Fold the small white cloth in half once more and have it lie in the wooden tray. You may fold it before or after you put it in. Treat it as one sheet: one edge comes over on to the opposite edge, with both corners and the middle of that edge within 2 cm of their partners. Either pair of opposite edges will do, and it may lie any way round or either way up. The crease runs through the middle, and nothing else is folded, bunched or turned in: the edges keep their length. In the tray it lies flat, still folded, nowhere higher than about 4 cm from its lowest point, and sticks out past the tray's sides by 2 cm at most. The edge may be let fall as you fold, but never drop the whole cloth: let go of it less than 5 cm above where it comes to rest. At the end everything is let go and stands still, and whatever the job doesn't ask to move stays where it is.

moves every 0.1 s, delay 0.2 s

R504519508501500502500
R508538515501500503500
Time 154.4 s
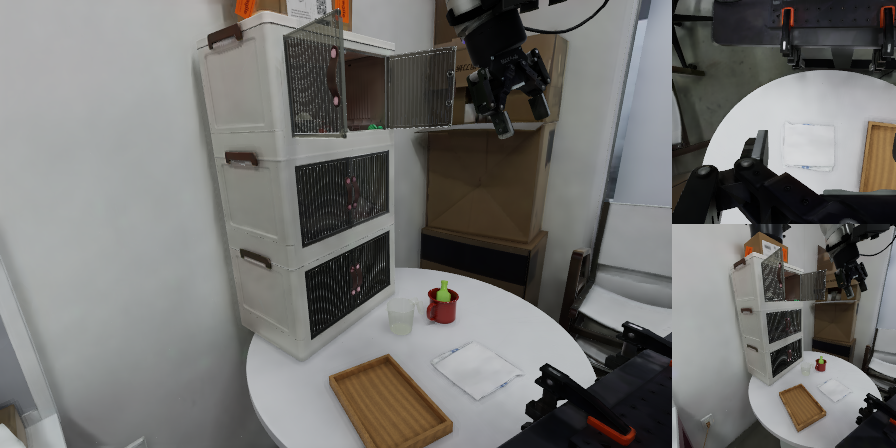C517 R574509381537592487417527451086e617421294

R514564525502501506490
R521582532502501507490
R525592536502500507485
R527594537502500506494
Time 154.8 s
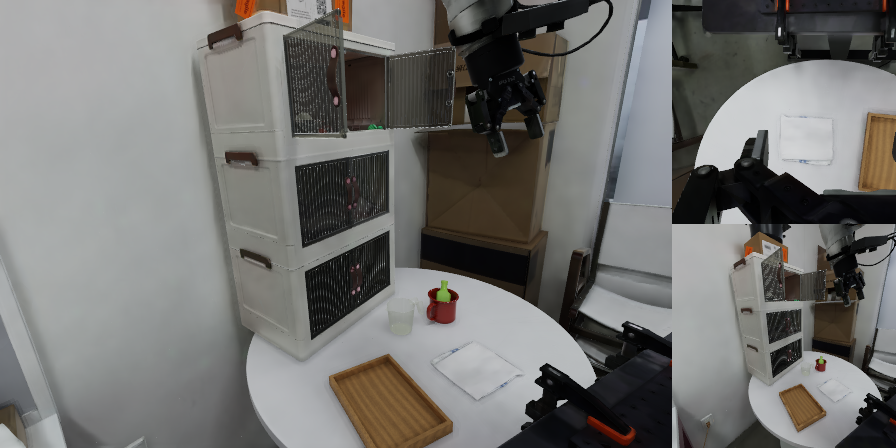C517 R575519385532594489415524452082e616421297

R526593537502500506488
R524591538503499506494
R524591539503499507488
R523591539503499507495
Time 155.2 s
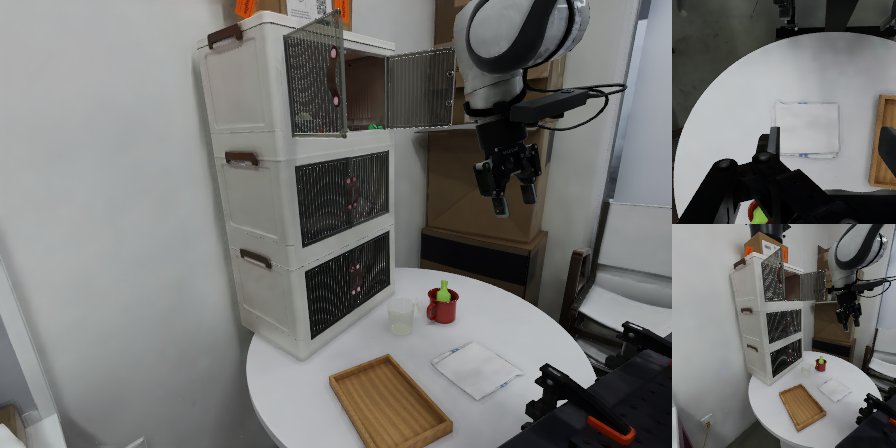C517 R580544393525596491413518454071e612420308

R524592539502499507489
R523593539502499506494
R523594541503499506488
R522594544503499506494
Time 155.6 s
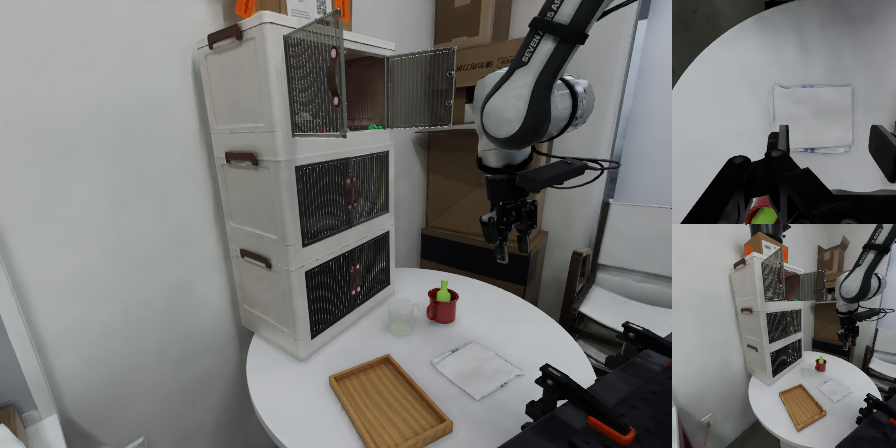C517 R587574404515599494411511455057e606425333

R521595546503499506489
R521596547503499507494
R518589544503500507490
R514581540502500507500
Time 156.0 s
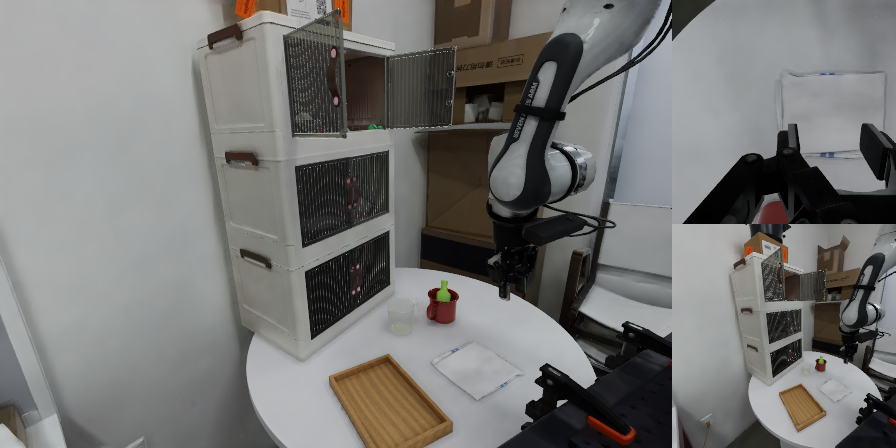C517 R594600414508600497411506456045e604439358

R508563533502500506494
R504546528502500505500
R500525521502500504500
R497510514502500503500
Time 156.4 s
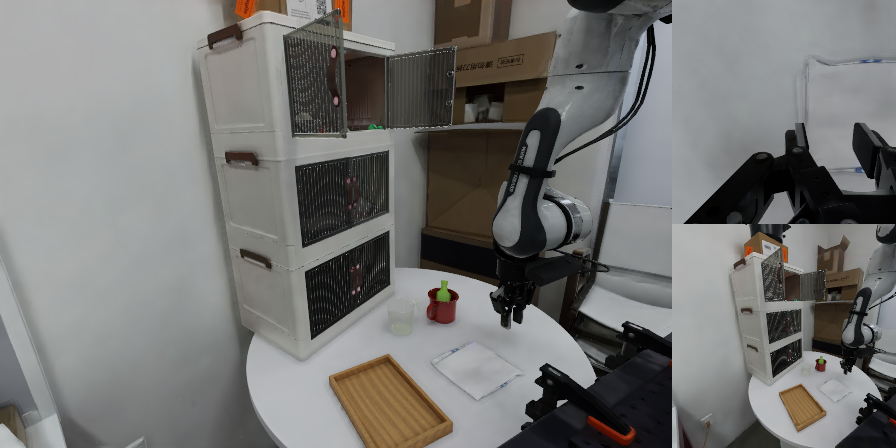C517 R600624423503600498410502456037e608458376

R497500510
R497496507
R498496505
R499496505
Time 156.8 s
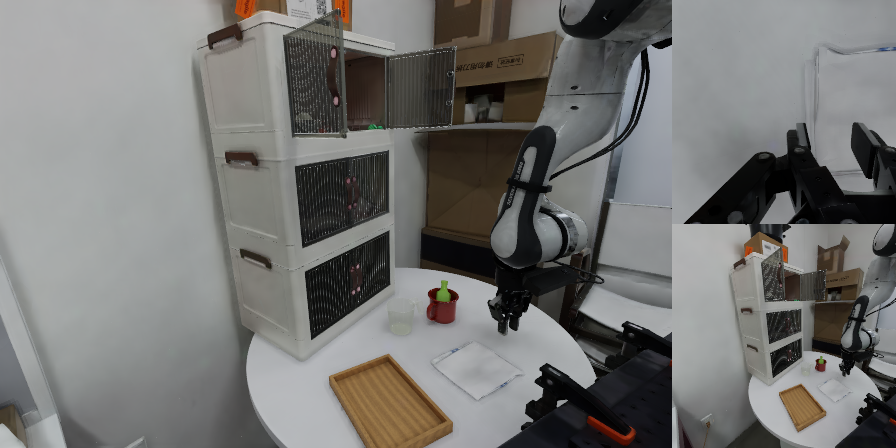C517 R600629426501600499410501456036e610465379

R500496504
R500497502
R500497501
R500498500
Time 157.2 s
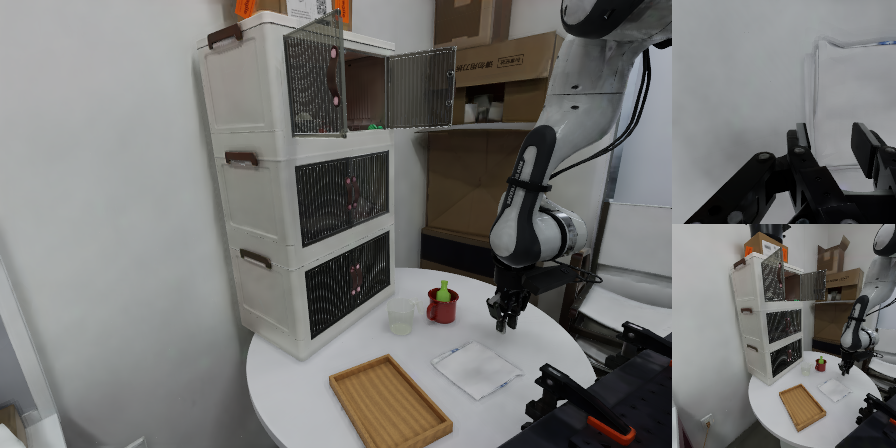C517 R599629427500600500410500456036e611465379

R499498499
R499498499
R500498499
R500498499
R500499498
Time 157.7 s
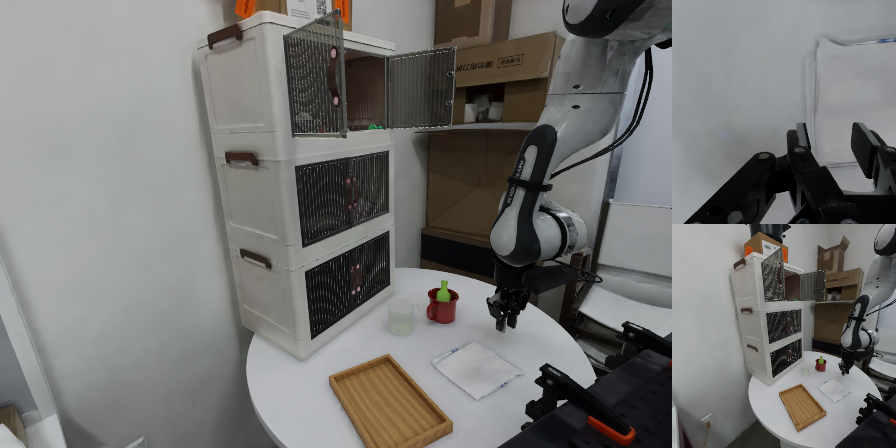C517 R599629427500600500410500456036e611465379

R500499498
R500500497
R500500497
R500500497
R500500497
R500500497
R500500498
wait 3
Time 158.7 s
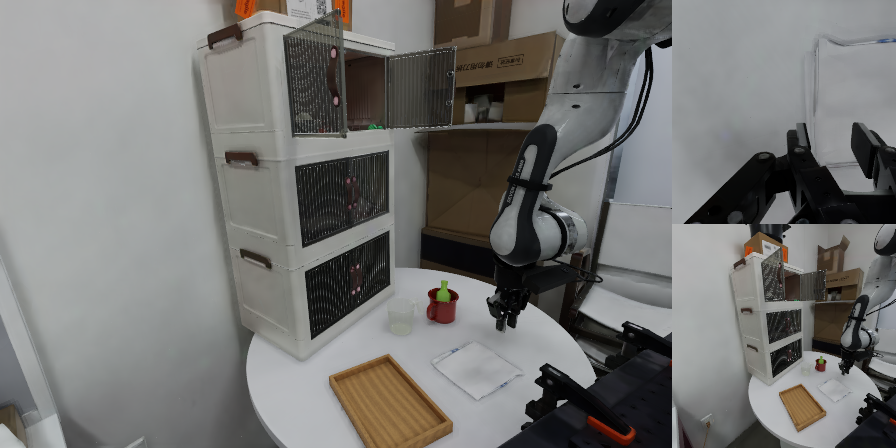C517 R599628427500600500410500456036e611465379

R498514500
R496528501
R496544502
R495557505
R497560510
R498557513
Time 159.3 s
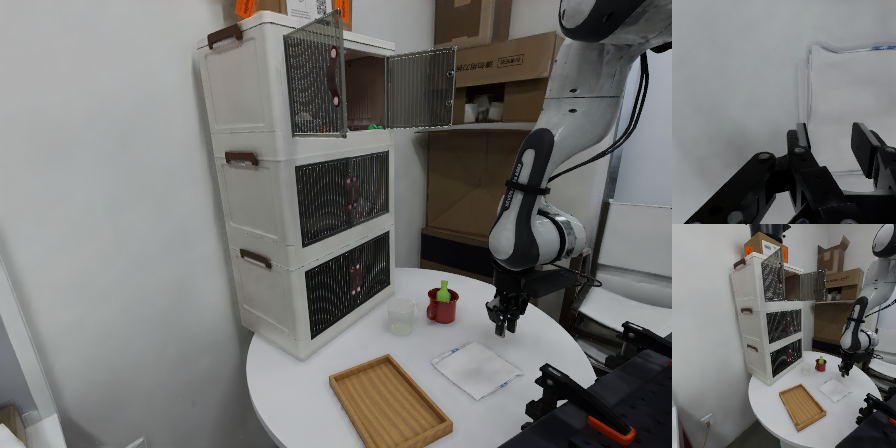C517 R598632425500600499410499456036e610467381

R499547514
R500537514
R501526513
R501518512
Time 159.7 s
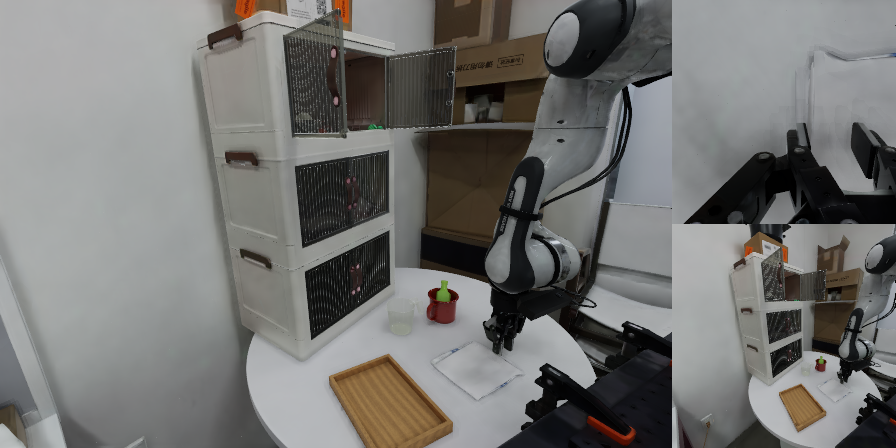C517 R597644425500600498411499455036e609478385

R501514511
R501512510
R501512509
R500512507
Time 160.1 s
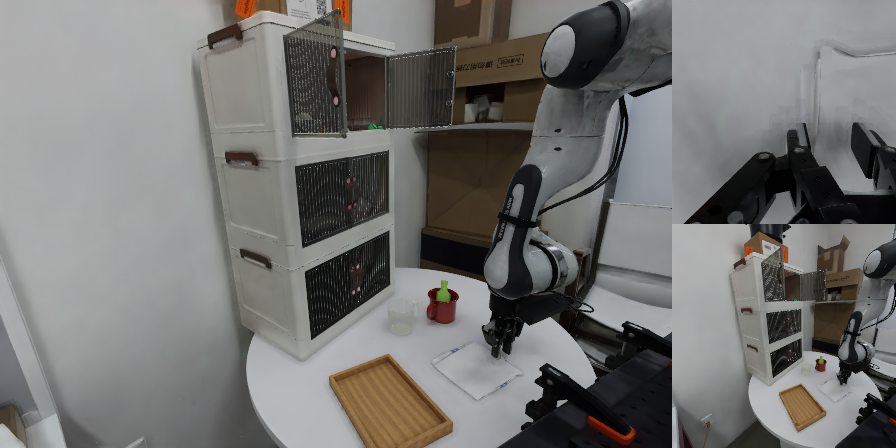C517 R597647426500600498410499455036e608481386

R500510504
R499507502
R499503501
hold
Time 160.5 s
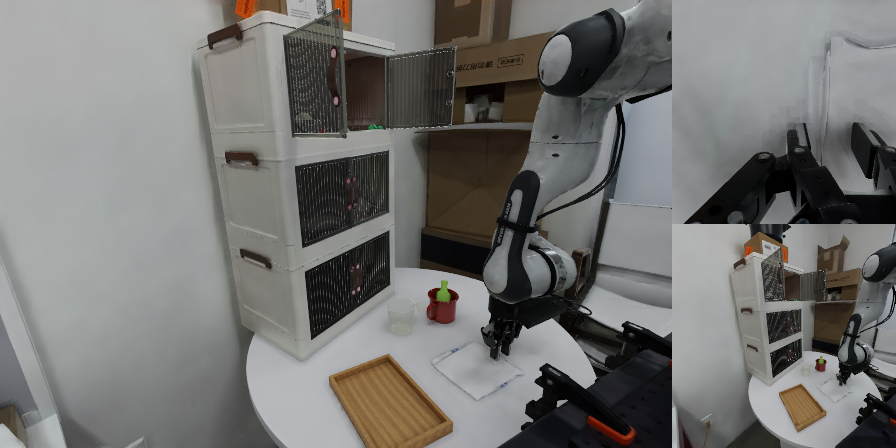C517 R597649428500600500410500455036e608483386

hold
hold
hold
hold
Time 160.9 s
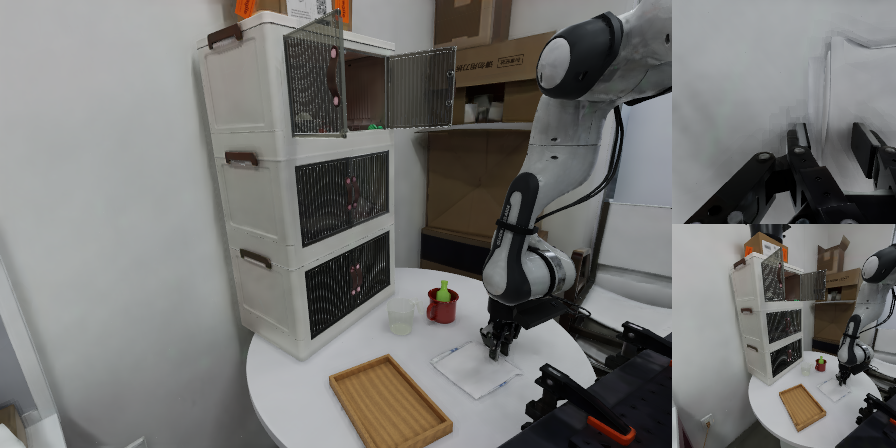C517 R597650428500600500410500456036e608484386

R500499499500500500464
R500499499500500500464
R500499499500500500465
R503500498499500499479
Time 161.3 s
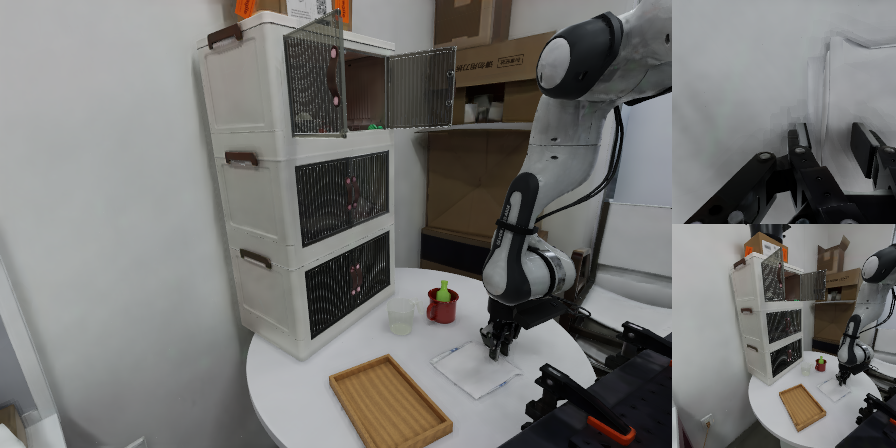C517 R597650428500600501410500456028e608484386

R501501496499500500490
R501501496499500500490
R501501497499500500490
R501500497
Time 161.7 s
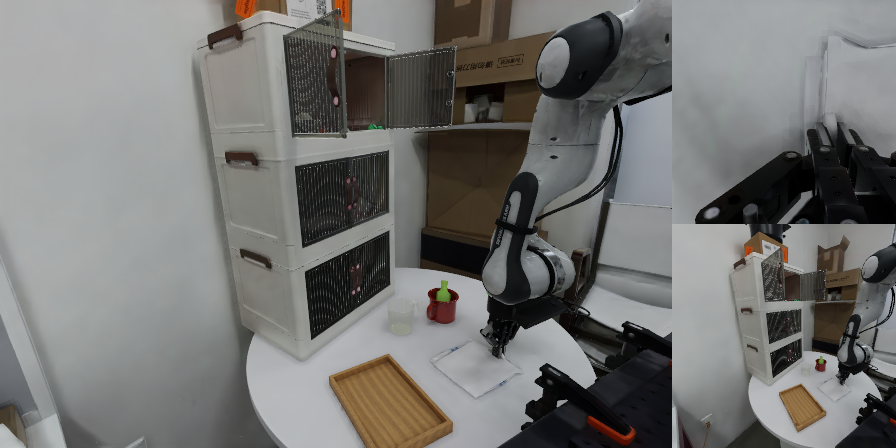C517 R597649429500600501410500457009e607484386

R501500497
R501500497
R501500497
R501500497
R501500497
R501500497
R501500498
R501500498
R501500498
R501500498
R501500498
R494490495
R488480492
R477464487
R466448482
R457436480500501500490
R453429478
R451431475
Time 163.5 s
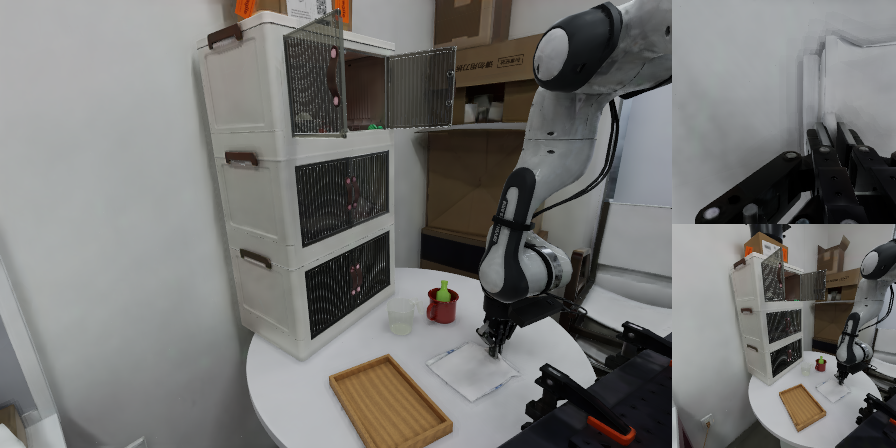C517 R592646426500600500410500457009e604480385

R450435472
R447445470
R445454469500502500490
R442464469
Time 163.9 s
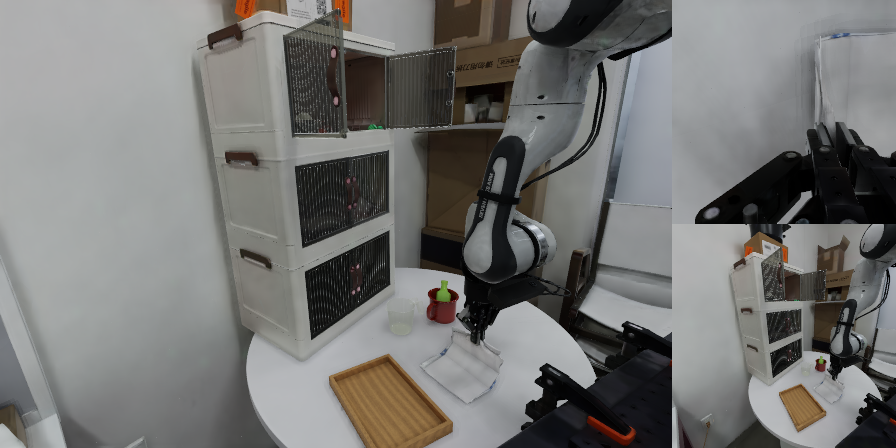C517 R577631420501600500410500457009e595466378

R441471469501503501490
R439478470
R439483471
R439488472
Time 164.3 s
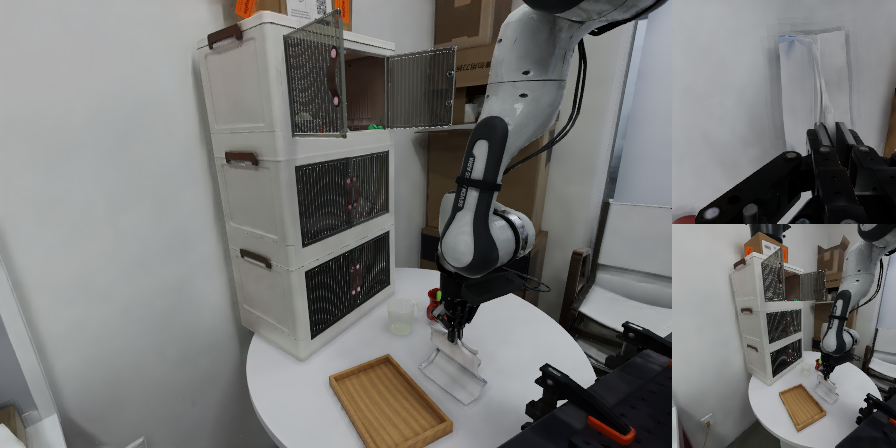C517 R560624411501600499409501458009e585459371

R439491474
R438496476
R437502479
R435507481
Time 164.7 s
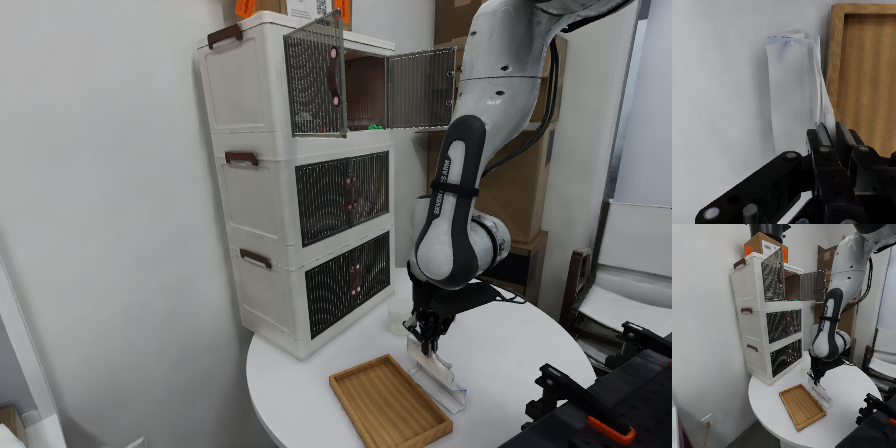C517 R542623400501600499409500458009e574459364

R434513483
R435513484
R437511486
R442506488
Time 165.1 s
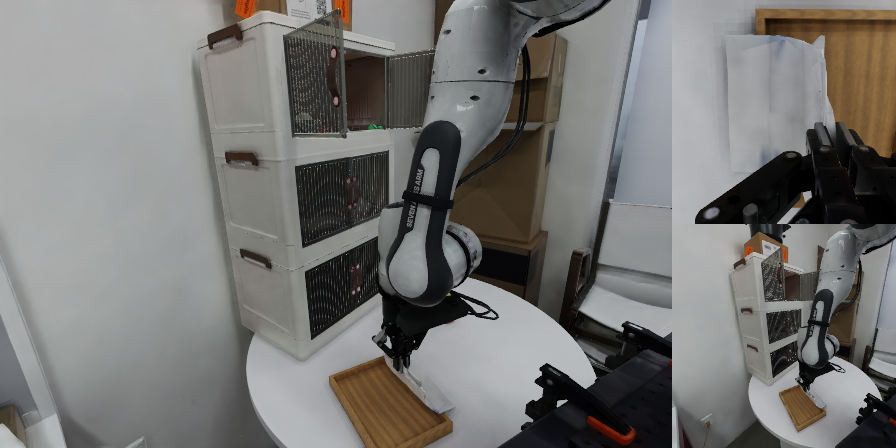C517 R528624392501600499409501458009e565461359

R447502491
R456499495
R464497498
R484496506
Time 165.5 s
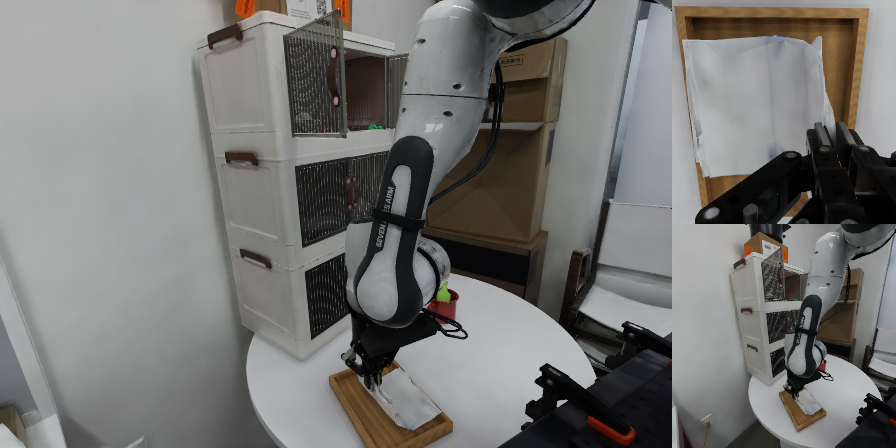C517 R510628385501600499409501458009e556466354

R501496512
R521498520
R534500525
R542506526
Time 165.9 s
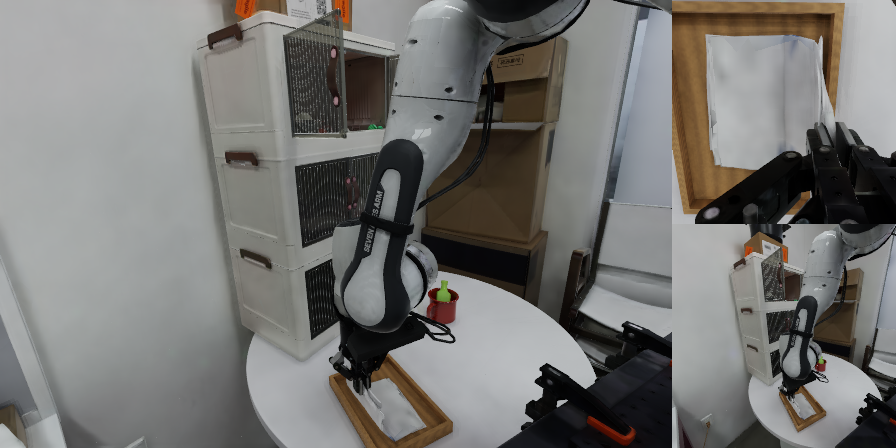C517 R507628385502600500409501459009e555467352

R545511526
R540520522501498503490
R533527519501498503490
R522530514501497503490
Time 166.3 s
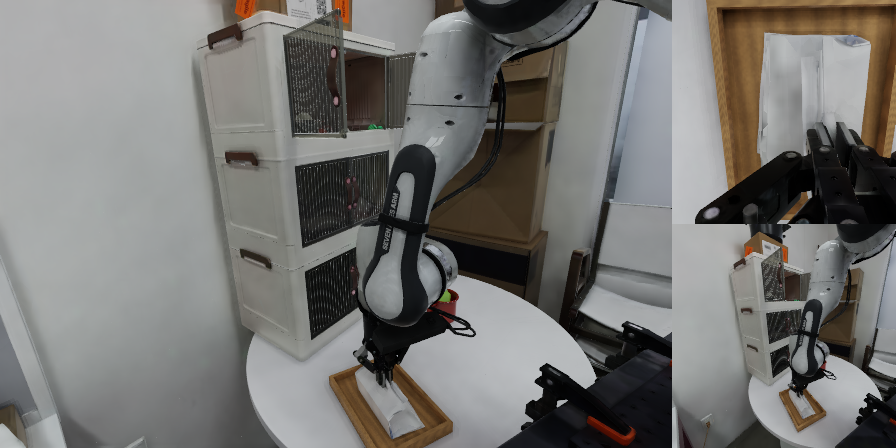C517 R518631391503600499408502461009e558468357

R513531511502497503490
R503524511502497503490
R496517512502497504490
R492508512502497504490
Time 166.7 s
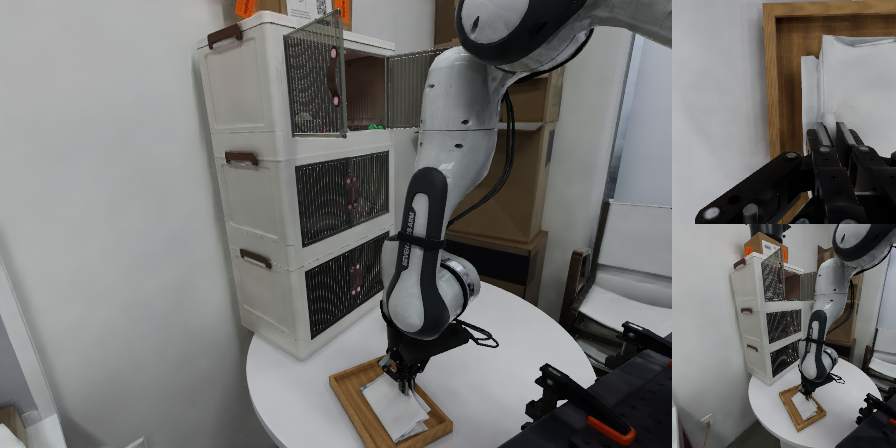C517 R531641394504600498408503462009e561475364

R490501512502497504490
R490497511502497504490
R490496510502497503490
R490496509502497503490
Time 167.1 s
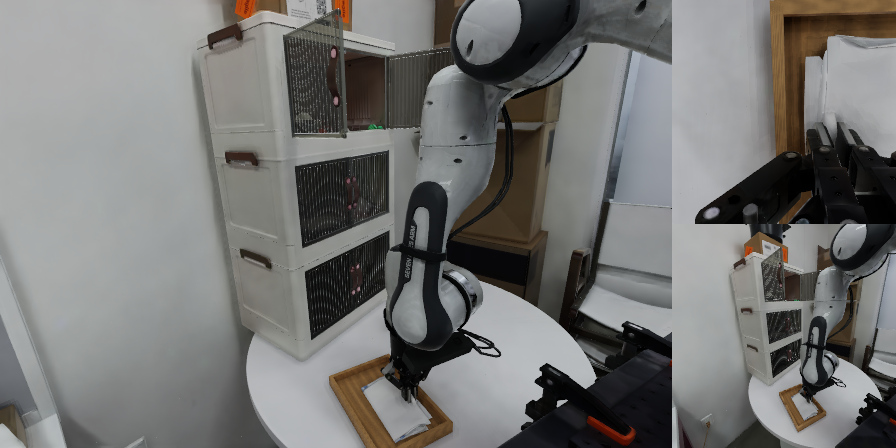C517 R532645394503600498408502462009e561479365

R490496509502497503490
R491497508502497503490
R494498505501498502490
R497499502
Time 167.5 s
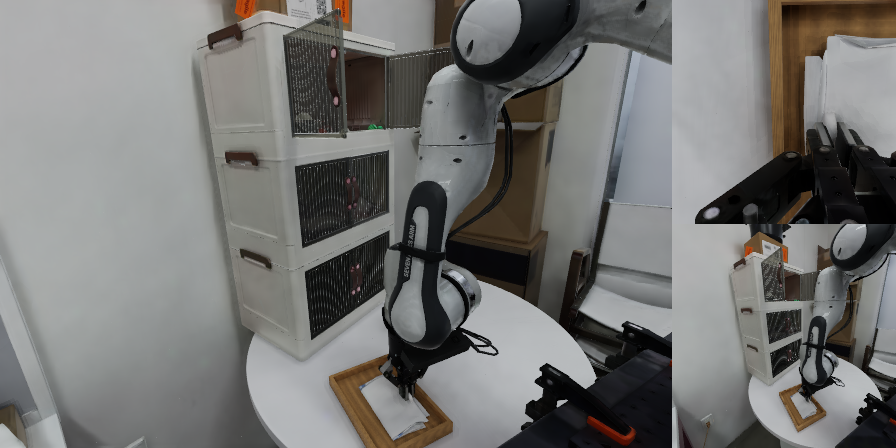C517 R531645396502600500408502460009e561479365

hold
hold
hold
hold
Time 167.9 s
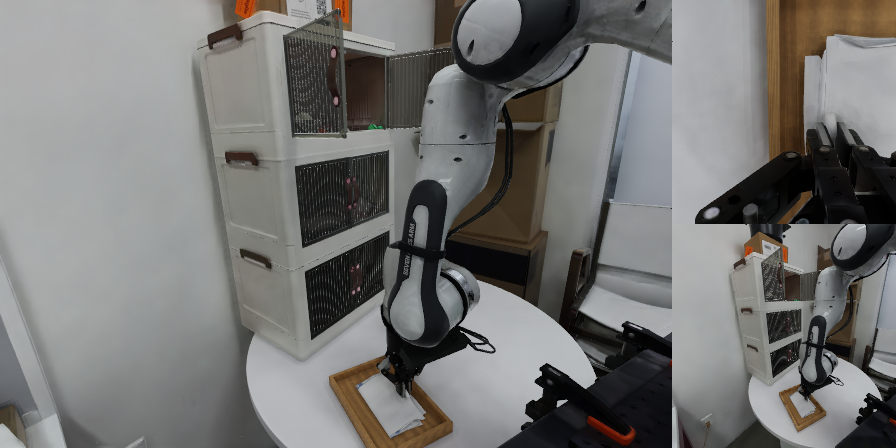C517 R530644397501600500409501459009e561479366

hold
R501500499500500500519
R501500499500500500519
R501500499500500500519
R501500499500500500510
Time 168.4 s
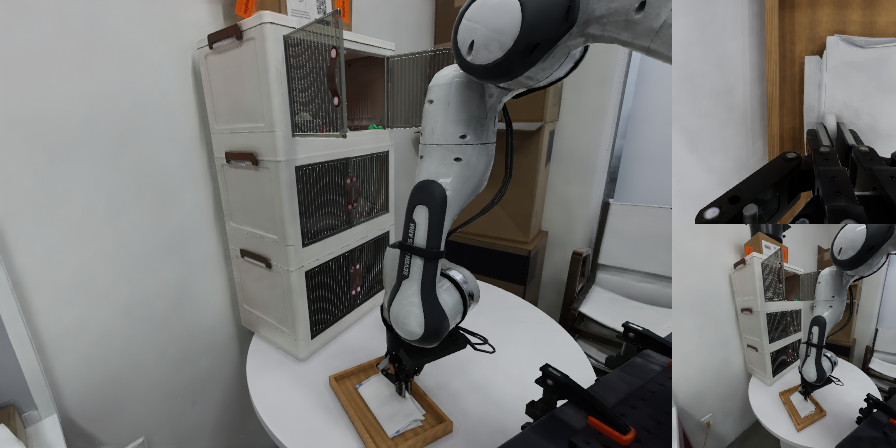C517 R530644397500600500409500459014e561479366

hold
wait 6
R501489500500500500506
R501478500500500500506
R499456499500500500523
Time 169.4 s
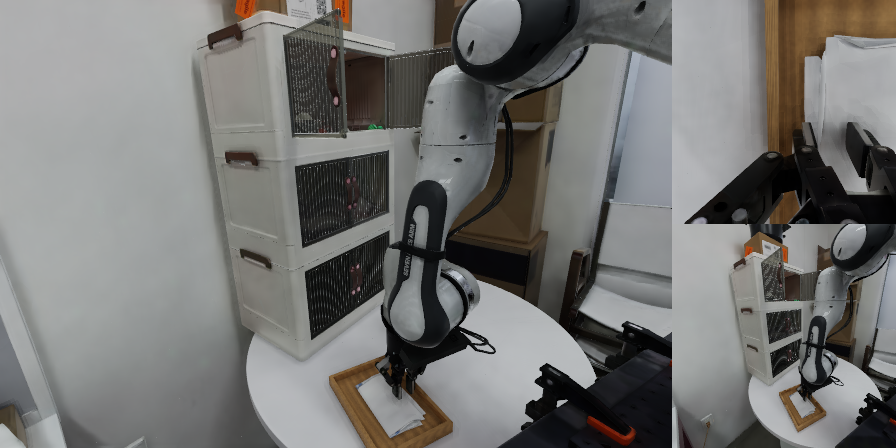C517 R530645397500600500409500459028e562479366

R499436497499500500518
R498418494499500499539
R499407490498500498527
R500411487498501498535
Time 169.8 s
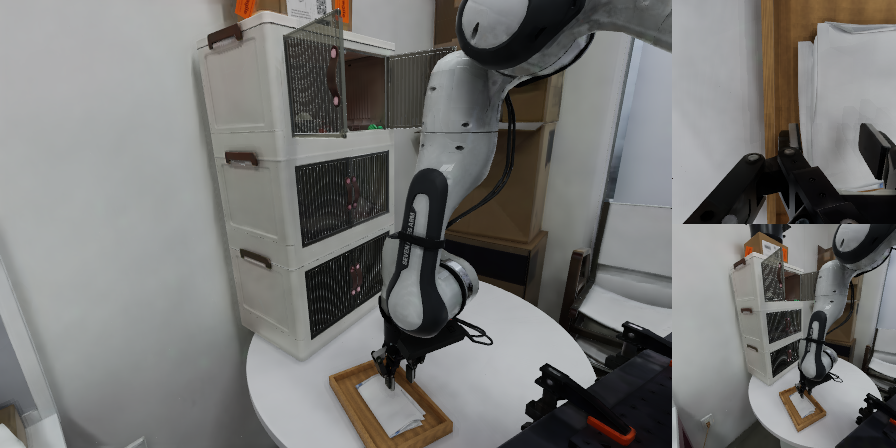C517 R528640398499600502409500459046e562476365

R501420485498501498524
R504446485498501498513
R506469486498502498500
R506486488498502498500
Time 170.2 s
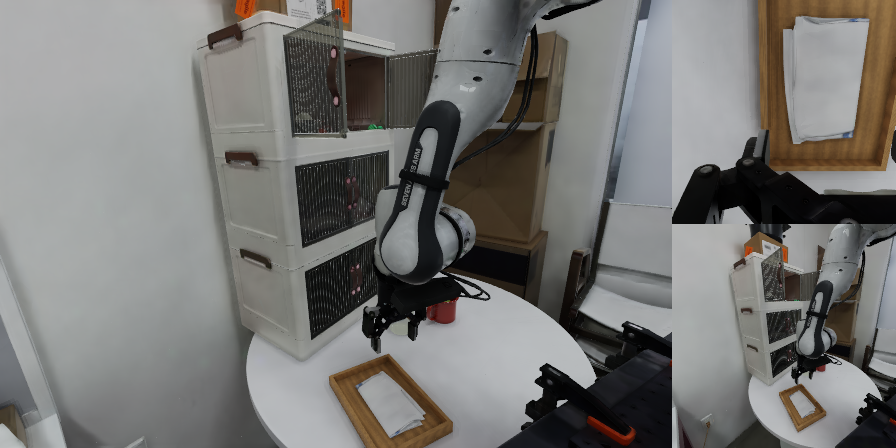C517 R525617399498600501409499458085e568456358

R505495490499502498500
R504497492499502498500
R502496494499502498500
R501495496
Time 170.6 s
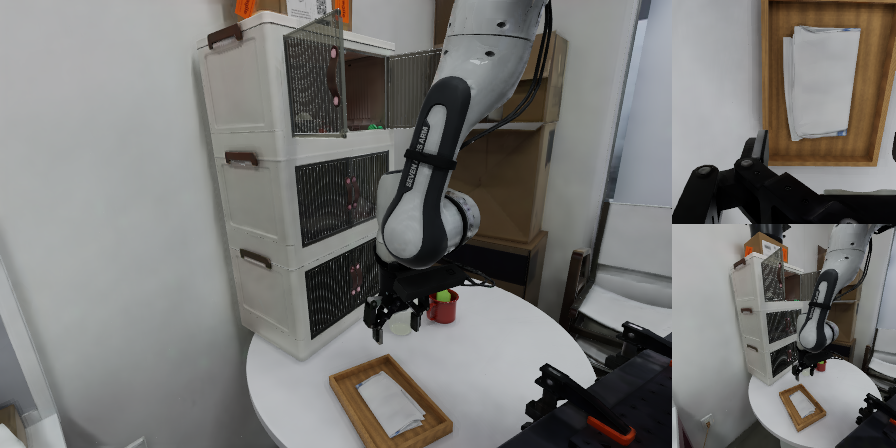C517 R526610397499600501410499457086e571450355

R500495497
R500494499
R501495501
R502497501
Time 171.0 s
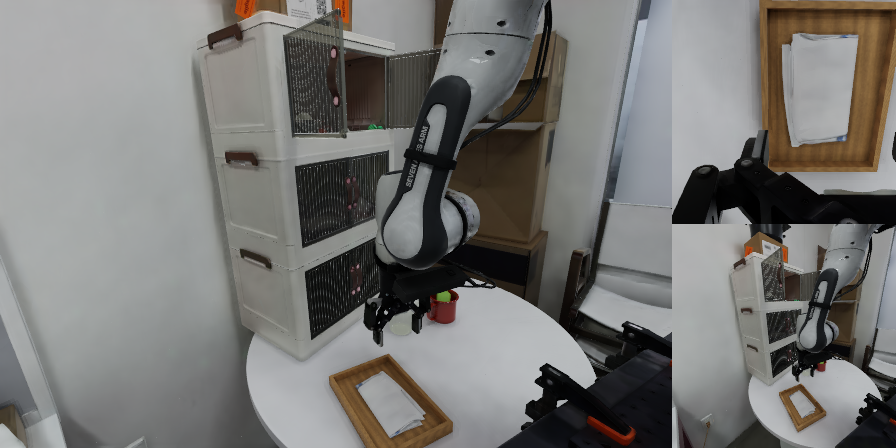C517 R526610395500600500409500458086e571450354

R502499501
hold
hold
hold
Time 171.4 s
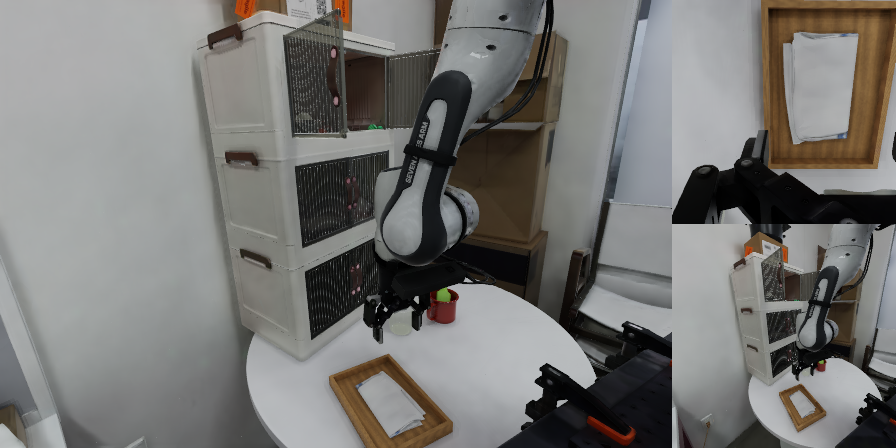C517 R526609396501600500409501459086e571449353

hold
hold
hold
hold
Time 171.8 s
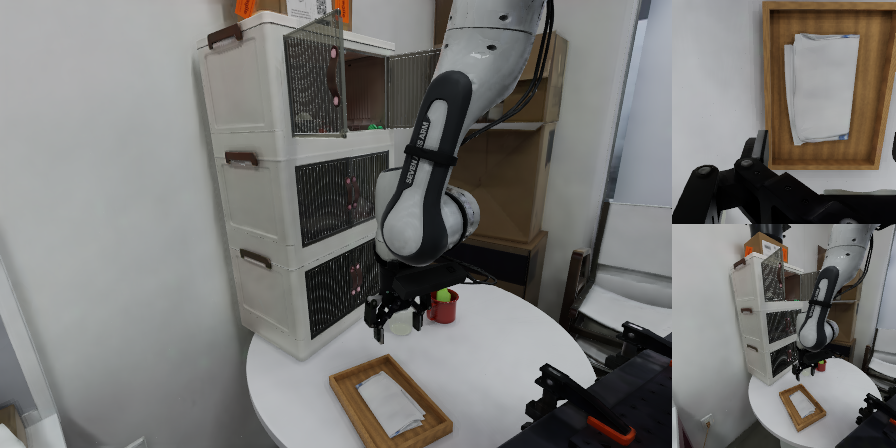C517 R527609395501600500409501459086e571449353

hold
hold
hold
hold
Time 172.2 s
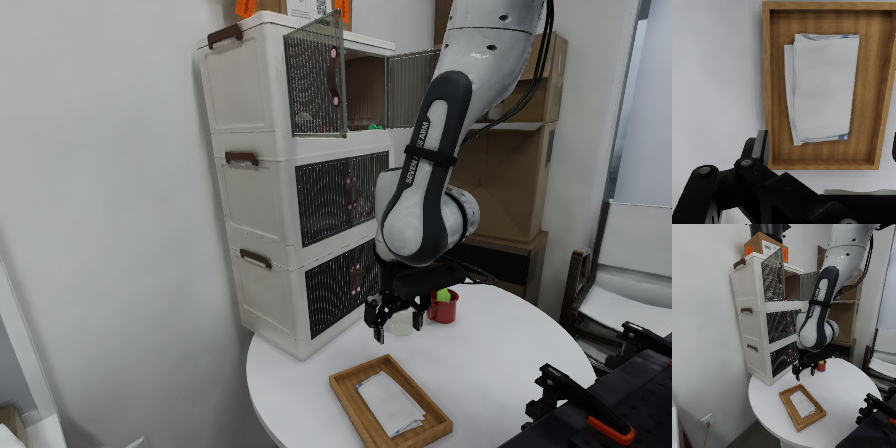C517 R527609395501600500409501459086e571449353

hold
hold
hold
hold
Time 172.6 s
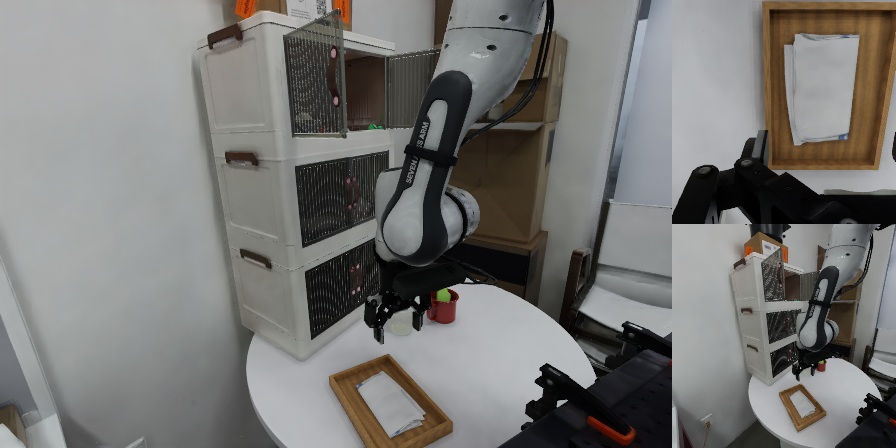C517 R527609395501600500409501459086e571449353

done
